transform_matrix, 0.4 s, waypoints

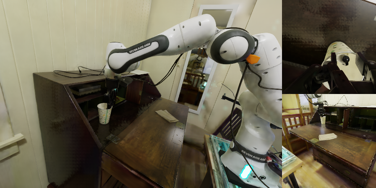R 718 84 119, 0 0 -100, -23 97 0, 38. Camera 353 600 427, 32 -89 -32, -91 -38 16
matrix: -0.973 -0.231 0.001 0.718 -0.231 0.973 -0.003 0.084 0.000 -0.003 -1.000 0.119; gripper: 0.038

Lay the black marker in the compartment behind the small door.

matrix: -0.976 -0.217 0.005 0.717 -0.217 0.976 -0.003 0.083 -0.004 -0.004 -1.000 0.117
